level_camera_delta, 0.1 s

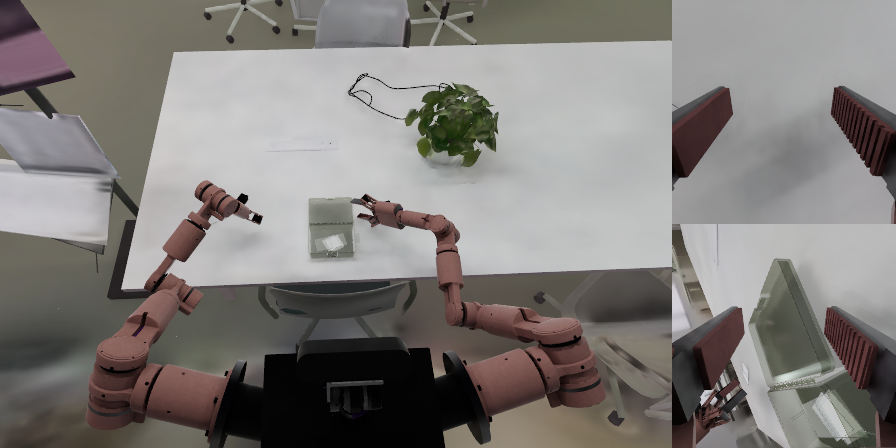R 84 1171 731, -67 55 50, 38 83 -41, 57. L -285 1175 695, 16 94 31, 91 -2 -41, 68. Camera 1236, 1 87 50, 100 -1 0

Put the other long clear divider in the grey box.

R500500500500500500501 L444506514501480502505
